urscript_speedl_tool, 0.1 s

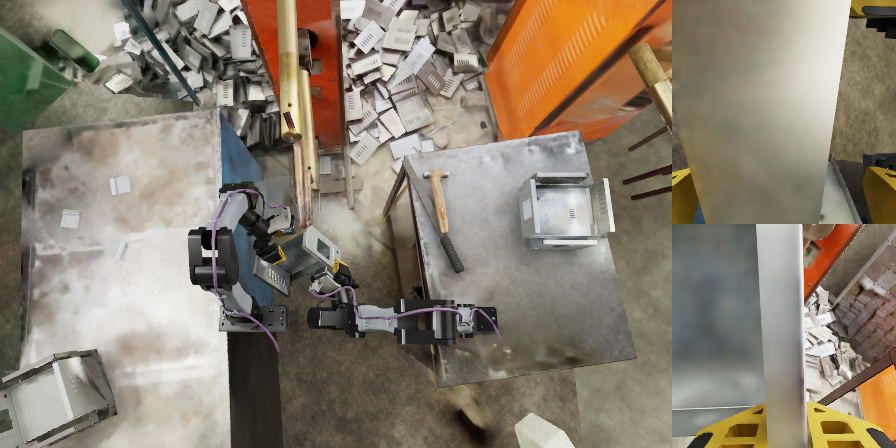R -69 1196 135, -18 29 94, 83 -47 30, 11. L -218 1197 183, 58 67 -46, 0 -56 -83, 80. Camera 1257, -5 98 21, 100 5 0

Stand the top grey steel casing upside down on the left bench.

speedl(in_tool([0.000, 0.000, 0.000, 0.02, -0.02, -0.02]), a=5) # right
rq_move(255) # right
speedl(in_tool([0.000, 0.002, -0.004, 0.04, -0.01, 0.04]), a=5) # left
rq_move(35) # left
